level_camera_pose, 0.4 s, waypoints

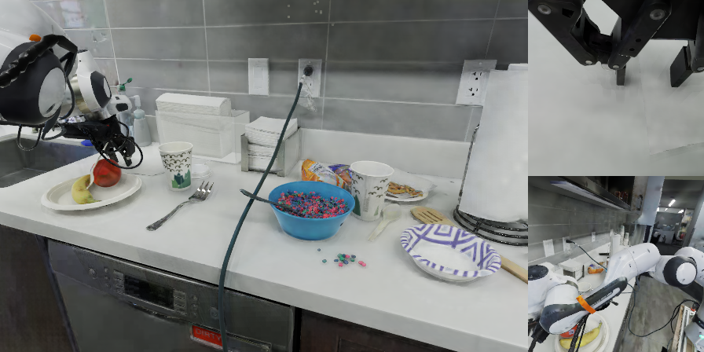R -454 354 968, 8 96 28, 96 0 -26, 48. Camera 366, 0 39 92, 100 1 0
R386588492508596528596500474048

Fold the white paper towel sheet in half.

R387591492508596528596500474048
